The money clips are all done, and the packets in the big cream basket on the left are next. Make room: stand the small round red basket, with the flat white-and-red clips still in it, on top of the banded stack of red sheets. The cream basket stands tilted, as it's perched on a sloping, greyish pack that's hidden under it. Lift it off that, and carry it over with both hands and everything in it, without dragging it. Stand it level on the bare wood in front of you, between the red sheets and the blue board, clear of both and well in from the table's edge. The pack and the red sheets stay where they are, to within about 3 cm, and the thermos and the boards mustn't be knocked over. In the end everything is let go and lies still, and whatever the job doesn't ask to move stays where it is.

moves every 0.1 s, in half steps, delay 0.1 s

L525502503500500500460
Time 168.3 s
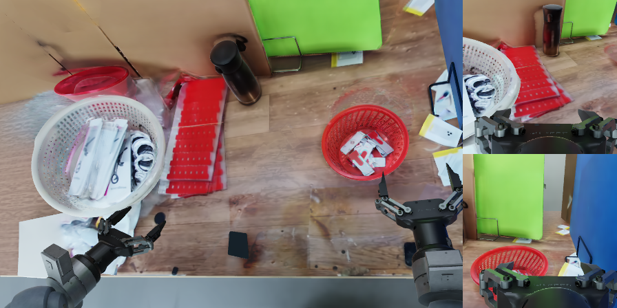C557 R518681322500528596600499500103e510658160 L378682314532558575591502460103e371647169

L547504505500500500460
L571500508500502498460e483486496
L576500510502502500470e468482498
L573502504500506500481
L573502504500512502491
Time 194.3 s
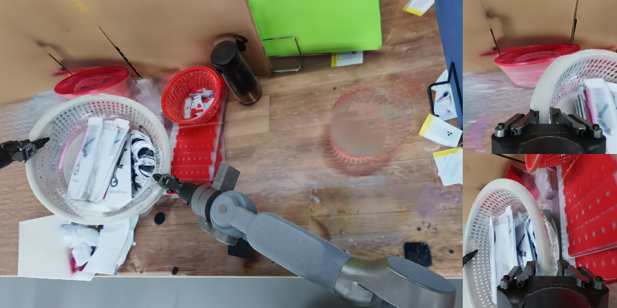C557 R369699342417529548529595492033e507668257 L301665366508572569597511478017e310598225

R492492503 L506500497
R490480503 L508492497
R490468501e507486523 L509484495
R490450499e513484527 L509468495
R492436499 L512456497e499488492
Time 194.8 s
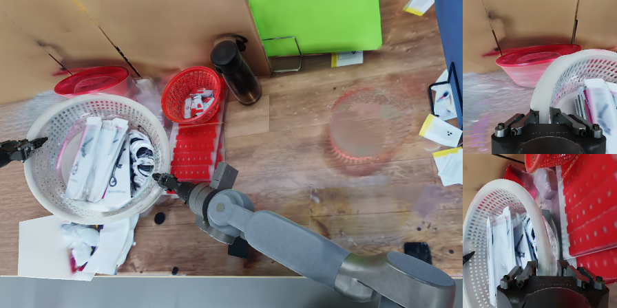C557 R369697342418531548531595490032e508667259 L301662366506572569597512479017e310598224

R492436497 L512456497e499484494
R493442495 L512464497
R492460497 L510482497
R492472499e503492512 L510494497
R492480499e503492512 L508502497
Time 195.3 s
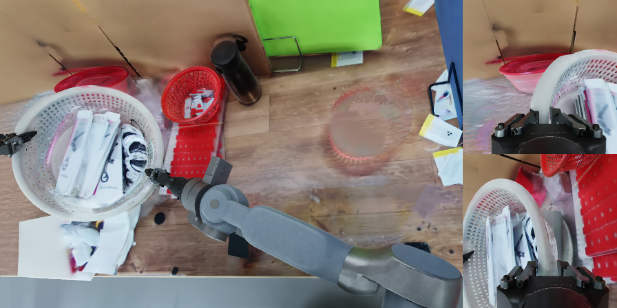C557 R369690342418531548531595491031e510665261 L302654366506571570597512479017e310596223

R492478499 L508500497
R490478499 L508500497
R490480499 L508502497
R492482499 L508502497
R492482499 L508502499
R505478489 L521498490
R518474480500498500490 L532492480
R535470468500498496490 L551490470
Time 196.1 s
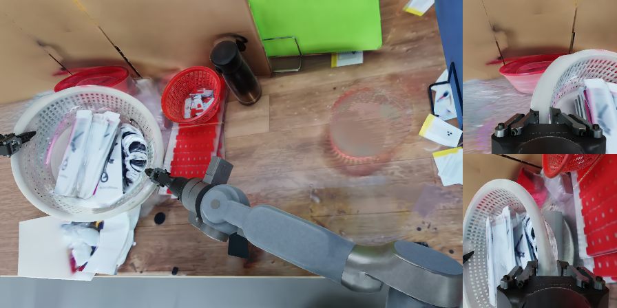C557 R371688340418531548531595491031e514664262 L304653364506571570597512479017e311595220

R546468463499500494490 L562486465
R554472458497500494490 L570490462e506462463
R553478452495500493490e559488491 L570500460496502498490e506460465
R547482454495500493490e554486494 L564508463496502496490
R550482462497498492490 L565510470496504496490
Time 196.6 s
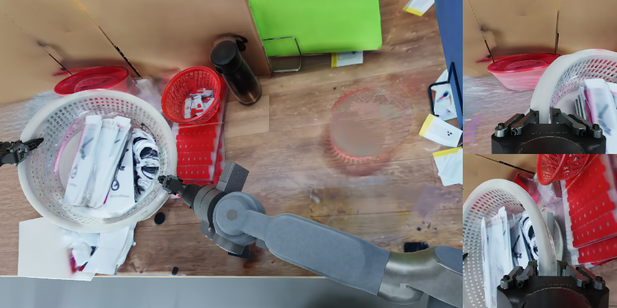C557 R385684331422539548538592487029e527663259 L317650355507572569597510480017e312591212

R557482467497498494490 L570514474495504494490
R555482474498498496490 L568514480495502494490
R556480480497498494490 L566516482495502493490
R562480481497498494490 L571518488493502493490
R558478483497498494490e543488475 L567516490493502493490
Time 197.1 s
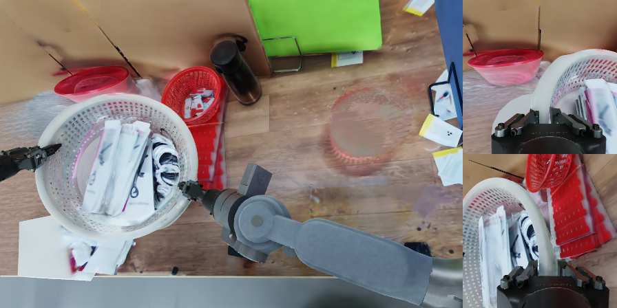C557 R401683326424546546544588484028e540659255 L331653350511574567598504480017e312588210

R559480487497498494490e541488473 L570518492495504493490
R561480487497500494490 L572520494495504493490
R561482489498500496490 L570520496495504493490
R559478487497502494490 L572518498493506493490
R563478485495502494490 L577520501493506491490
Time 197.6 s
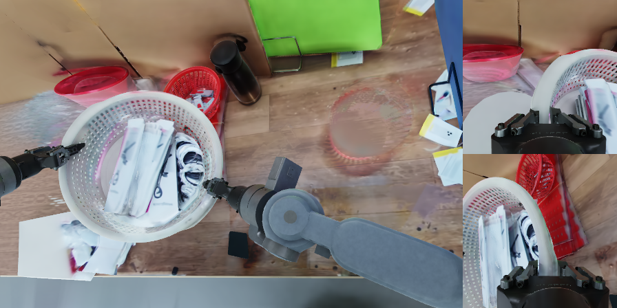C557 R418680323428553545550584480028e552654249 L347656350516575564598497478017e311587215

R559478487497504494490 L573518504495506493490
R557480486497506494490e533486468 L575518506495510493490
R556480480495508494490e530490464 L577520507493512493490
R552480480496508496490 L573520506493512493490
R550482480498508496490 L573520506493512493490
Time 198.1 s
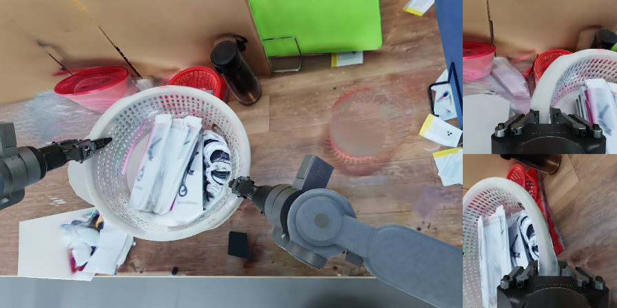C557 R434677320435560547554580473028e561649242 L364658352526576560595490472017e310589225

R552482482498510496490 L576522510493512491490
R548482482496508496490 L572522510493512493490
R547482485496508496490 L571522508493512493490
R549484486495510494490 L574524510491512493490
R545486487498508496490e519486472 L569526508491512493490
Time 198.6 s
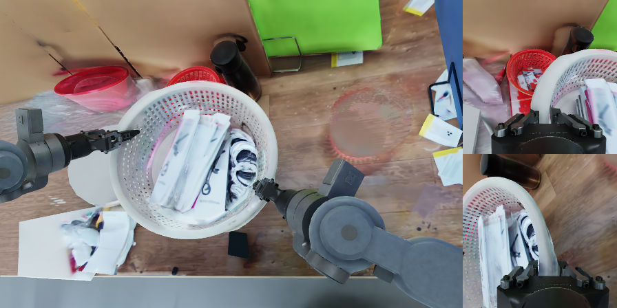C557 R448675316443566550555575464028e568643235 L380662356536577553592483463017e310591237

R543488489498508496490e517486470 L570524510491512493490
R547488491496508496490 L574526512491512493490
R543488493496508496490 L570524512491510493490
R542490495498508496490 L570524512491510495490
R544492495498510496490 L572526514491512495490
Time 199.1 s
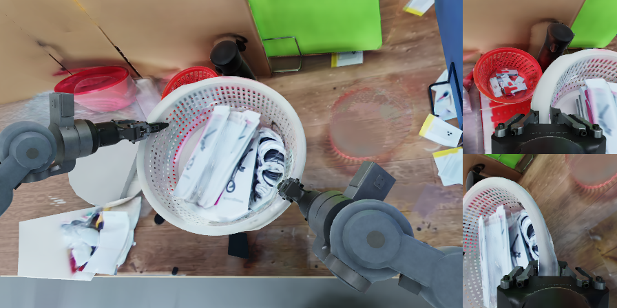C557 R461674314451570551556571456028e574637229 L396667360544577546587476457017e312594252

R542492495496508496490 L570526514493512495490
R540494497496508496490 L568528514493512493490
R540494501498508496490e510488481 L570528516493512493490e526486572
R539496504498508496490e508490481 L566528515493510495490e528480569
R537498504498508498490 L564526515494510497490
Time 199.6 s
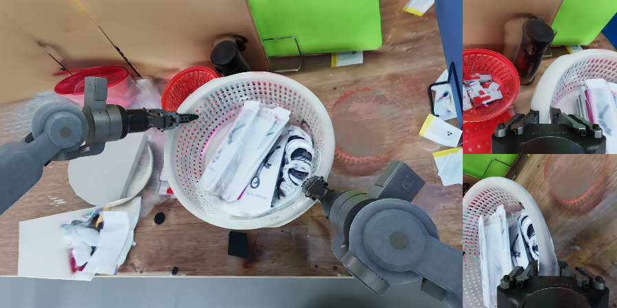C557 R473675313458575551555566448028e577632224 L412673365551577538582470451017e318594268

R541498505498510498490 L570526518494512497490
R537500506498508498490 L566526517494510497490
R539508508498506498490 L564532513494508497490
R544516511500506500490 L566538513496508496490e546484565
R542518511500506500490 L562536511496508498490e547478561
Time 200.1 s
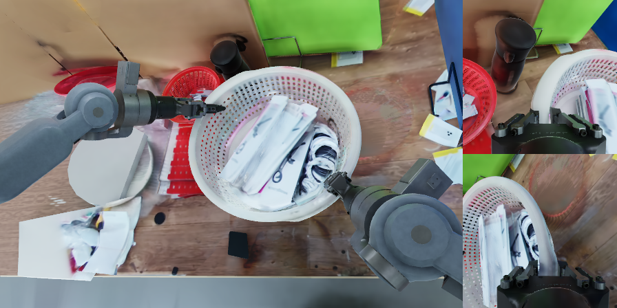C557 R484678314464578552552562442028e580627219 L427679371556577532577466446017e326594282

R529528509 L543542507498506500490
R521538510 L531548505
R515542504e498506482 L522554498
R513534505e496508484 L518544496e525494527
R509520505 L514530498e523486524
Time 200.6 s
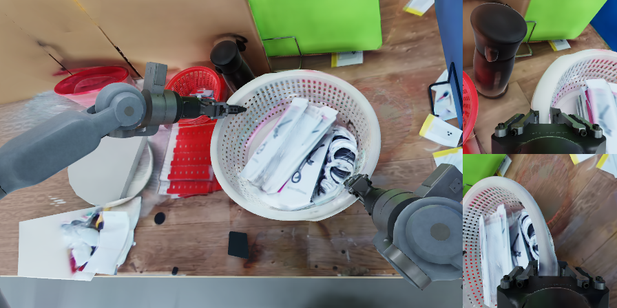C557 R490687315465578552552562441028e581624214 L434689373557577530576465445017e333593291

R502514504 L508524499
R500512504 L504522500
R498514500 L500524498
R498512500 L500522498
R498510500 L498520500e512490513
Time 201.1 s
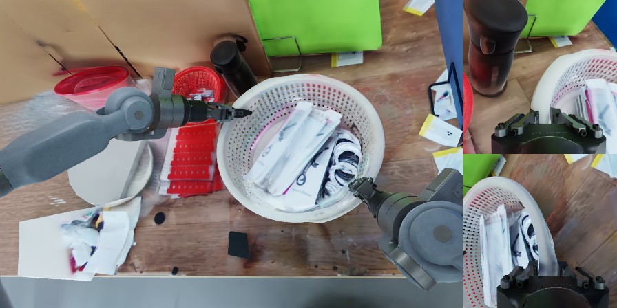C557 R491690315465578552551562441028e581625213 L435693373557577529576465445017e336592294

R498510500 L498518500e514488513
R498510500 L496516500
R500508502 L496516502
R500506500 L496514500
L496510500
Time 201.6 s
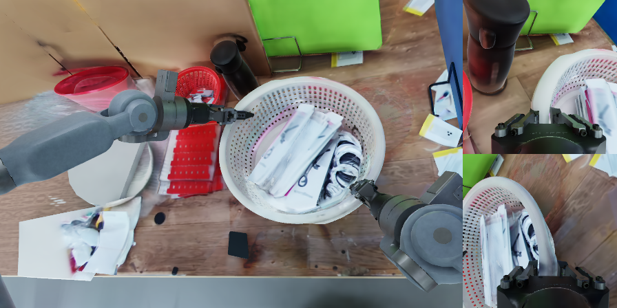C557 R491693315465578552551563441028e581625212 L435695373557577529575465445017e337591295

L496506502
L496506502
L496506502
L496506500
L496506500
L496506500
L496504500
L496502500
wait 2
R500500500500500500528 L498502500500500500530
R500500500500500500528 L498502500500500500530
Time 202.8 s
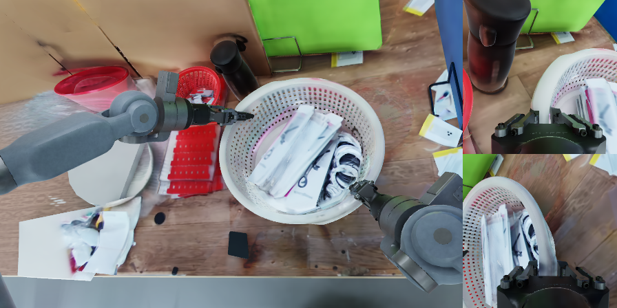C557 R490692315464577553551564442031e581626212 L435696373557577529576465444020e337591296

R504502500498502498524 L500500500498500500525
R511514495496502496508 L500498502500500500507
R507512495
R507510495 L498498502
R506508495
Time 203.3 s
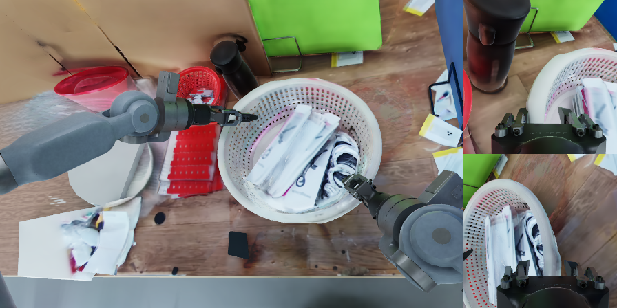C557 R490692316464577553551564443055e581625212 L435696373557577529575465444045e337591295

R504506498
R507490489 L490480499
R514474478 L480460498
R519452472 L467436496
R522442467 L463424490
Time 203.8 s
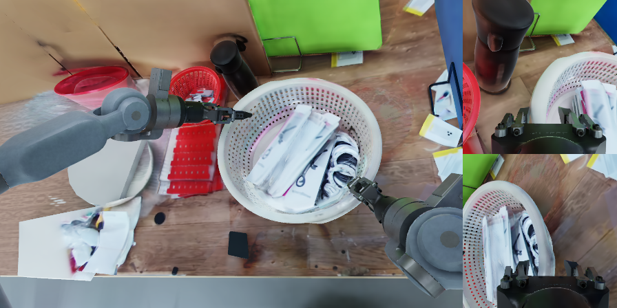C557 R493688312465578552551563441055e583619210 L431689373557577529576465445045e334588292

R519450472 L469432493e476460468
R513460476 L479448494e488460479
R505478487 L487476493
R502490498 L493494495
L499506492
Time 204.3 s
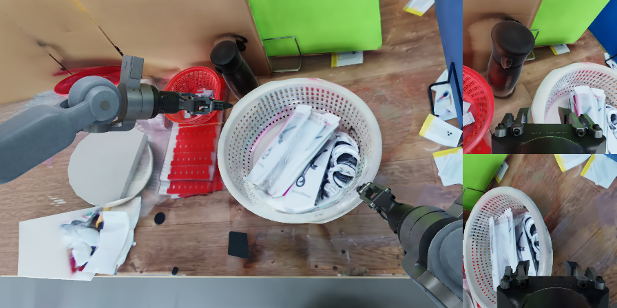C557 R496681307465577552551563442055e586605205 L426678372557577530575465444045e330582287

L499504494
L500504496
L500504496
L498504498
hold
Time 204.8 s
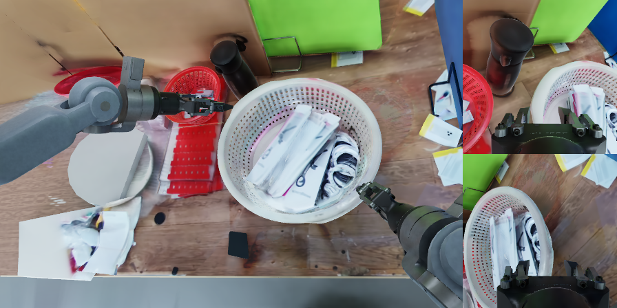C557 R496680307465577553551563442055e586605205 L426678372557577529575465444045e330582287

hold
hold
hold
hold
hold
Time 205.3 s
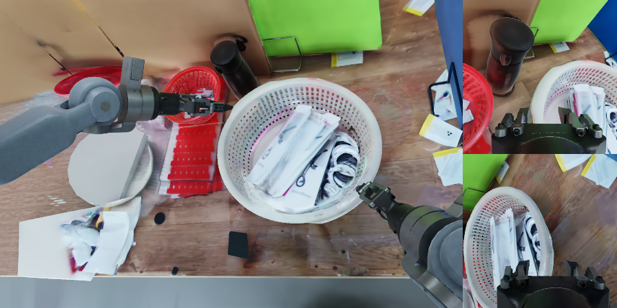C557 R496680307465577553551563442055e586605205 L426678372557577529575465444045e330582287

hold
hold
hold
hold
hold
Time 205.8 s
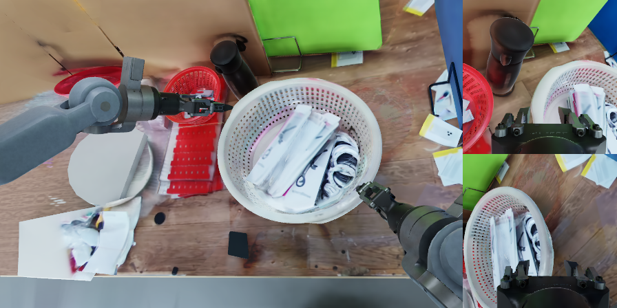C557 R496680307465577553551563442055e586605205 L426679372557577529575465444045e330582287

done
